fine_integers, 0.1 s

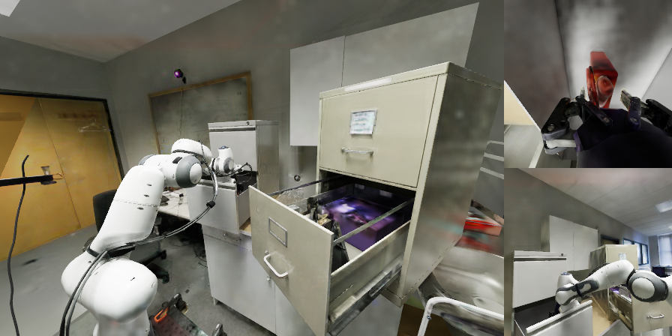R 753 203 196, 26 3 -96, -10 99 0, 75. Camera -84 -493 639, 81 53 -24, 54 -84 -5
75260,20281,19551,-1426,28688,263,7547

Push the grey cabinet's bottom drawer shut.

74883,20156,19862,-1433,28779,229,7624
